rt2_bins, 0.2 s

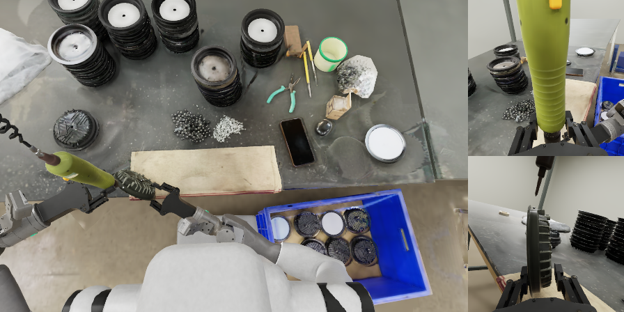R 256 193 61, 49 84 23, 78 -54 31, 34. L 256 257 239, 52 -84 -13, -85 -52 0, 37. Camera 148 -7 856, 26 -5 -96, -2 -100 5

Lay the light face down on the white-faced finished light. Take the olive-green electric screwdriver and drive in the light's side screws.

0 128 128 128 128 128 128 195 128 127 122 128 127 128 184
